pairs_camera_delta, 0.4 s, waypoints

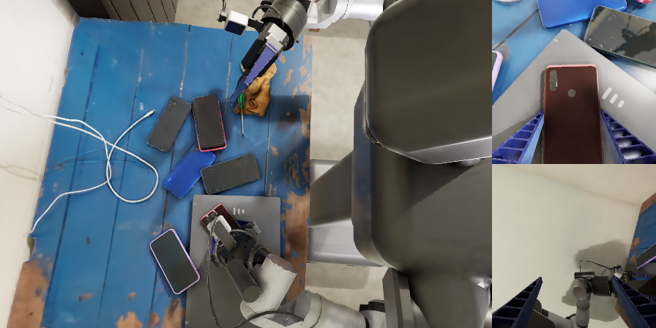R -14 -146 631, -53 77 -36, -34 19 92, 95. L -55 182 865, -36 -26 89, 79 -60 15, 76. Camera 917, 1 -22 -97

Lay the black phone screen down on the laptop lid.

R: position x=+0 y=+0 z=+0 rotation rx=+0.1 ry=+0.0 rz=+0.0 grip=+1 | L: position x=+0 y=+0 z=+1 rotation rx=+0.1 ry=-0.2 rz=+0.0 grip=+16
